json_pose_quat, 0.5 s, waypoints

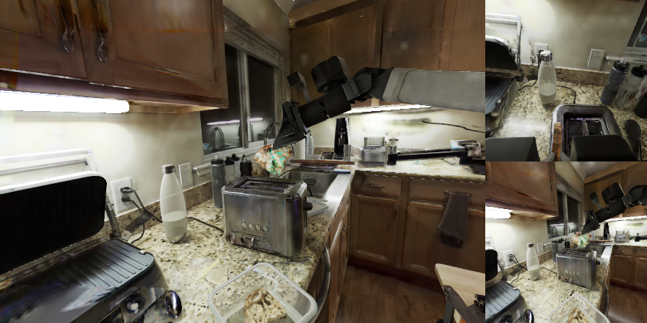R 506 -80 334, 93 11 -35, 14 -99 4, 5. Camera 282 419 393, 56 -81 -18, -83 -56 -6
{"arm": {"position": [0.506, -0.080, 0.334], "rotation": [0.022, -0.819, -0.067, -0.570], "gripper": 0.005}}

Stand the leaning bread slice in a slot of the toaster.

{"arm": {"position": [0.516, -0.106, 0.318], "rotation": [0.034, -0.838, -0.074, -0.539], "gripper": 0.004}}
